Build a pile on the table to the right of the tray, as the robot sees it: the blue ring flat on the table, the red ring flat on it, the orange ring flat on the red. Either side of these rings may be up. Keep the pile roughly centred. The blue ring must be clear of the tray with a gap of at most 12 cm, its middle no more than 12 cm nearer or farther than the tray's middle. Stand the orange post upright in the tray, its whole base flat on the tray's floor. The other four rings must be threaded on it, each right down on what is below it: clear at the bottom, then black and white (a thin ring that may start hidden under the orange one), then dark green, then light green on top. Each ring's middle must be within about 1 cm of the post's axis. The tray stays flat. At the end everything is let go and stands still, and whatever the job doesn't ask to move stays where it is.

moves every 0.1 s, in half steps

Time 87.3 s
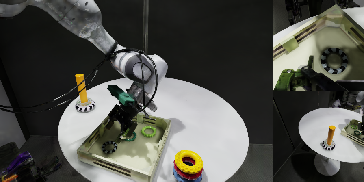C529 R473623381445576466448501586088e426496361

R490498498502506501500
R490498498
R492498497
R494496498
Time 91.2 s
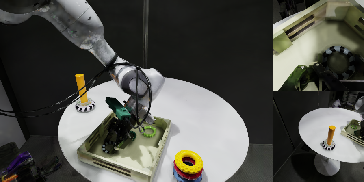C529 R470635379444577469450499587060e428501363

R494500498499500502460
R494500498
R494500498
R494500498
R494500498
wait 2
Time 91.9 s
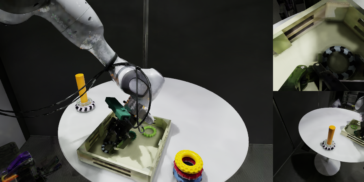C529 R469635379443576468450499587060e428500363

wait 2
R501456498
R501410498
R491374520501512498490
R481346540499522496490
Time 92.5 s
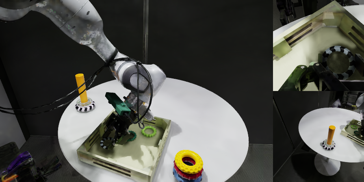C529 R469627381441575470452498588060e427497361

R463346567498532495490
R443360586498538495490
R430380598497542497490
R425394601497542497490
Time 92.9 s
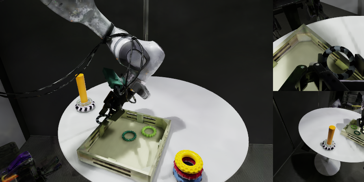C529 R463608395437576481468497595060e421487357

R423400602495542496490
R425402602494544498490
R424402604496544499490
R424400604496544499490
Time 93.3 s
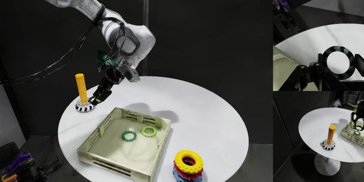C529 R452596412435576493487498599060e415482355

R433410591496540499490
R440422578497536497490
R447432570497534497490
R464454546498526495490
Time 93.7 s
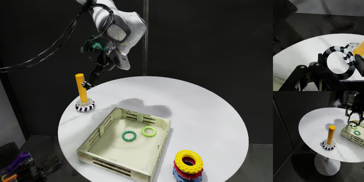C529 R444586425434575503502498600060e411478352

R465460549498526495490
R462460557498528495490
R456456567497532497490
R464462551498526495490
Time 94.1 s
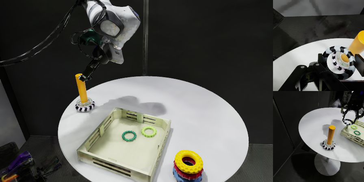C529 R438582434434575509513499599060e408476352

R463466555498526495490
R461472560498528495490
R459474566499528497490
R463478555499524497490
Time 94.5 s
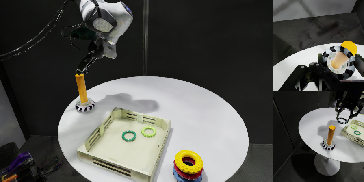C529 R433579444436575516522499597060e406475352

R469490544497522497490
R477500534498522495490
R481504529499522496490
R485506524499520497490
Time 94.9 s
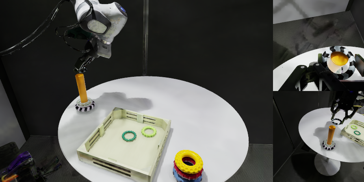C529 R429580450437575520529499596060e404475352

R487504519499516497490
R489502517497514497490
R489502517497514497490
R491504518497514497490
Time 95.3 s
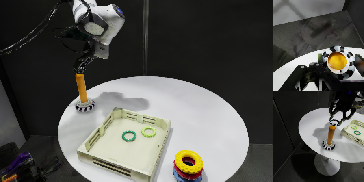C529 R427581452438575523533499594060e403475353

R491506518499514497490
R493504514499512497490
R496502511499510497490
R499500508497508497490
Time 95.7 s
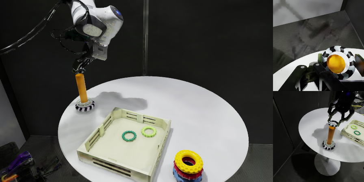C529 R426582454438575524535499594060e403475353

R500498506498508495490
R502496505498508495490
R501496504498508495490
R501496504497508497490
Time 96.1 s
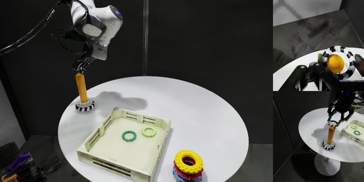C529 R427582455439575525537499593060e403475353

R499496502499506497490
R499494497
R499494496
R500492494
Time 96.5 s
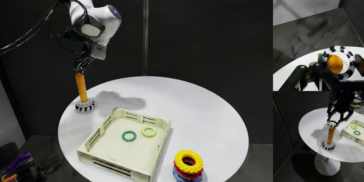C529 R426582455441576526539499592060e402475353

R499494496
R499496496
hold
hold
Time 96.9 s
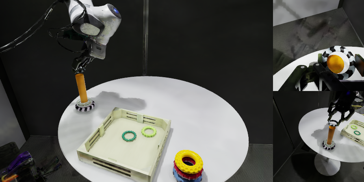C529 R426581454441576526539499592060e402474352

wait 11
R499516502
R497532501
R497538501
R497542501
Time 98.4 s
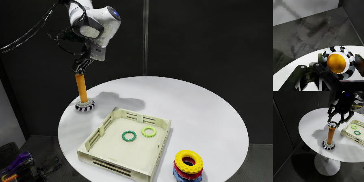C529 R426584454441576526540499592060e402475353

R497540501
R499538504
R497558503
R497578503
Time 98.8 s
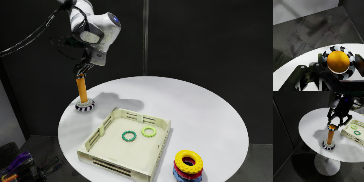C529 R426590454441576526540499592060e403477356

R497586503
R497596501
R499600502
R501592504
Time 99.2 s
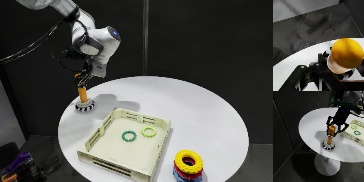C529 R426604453442577525540500592060e404482361

R502582505
R504570508
R505556510
R505546515
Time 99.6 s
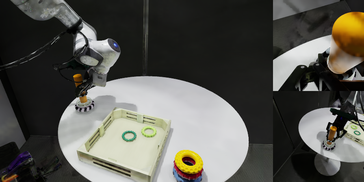C529 R425614452442577525540500592060e405486365

R505538515
R503530514
R503526514
R503518514
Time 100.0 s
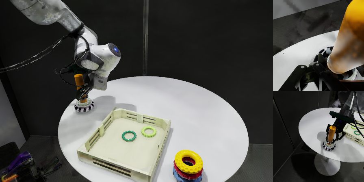C529 R426619453442577525540500592060e406489366

R503518514
R503520514
R503520514
R503518514503498503516
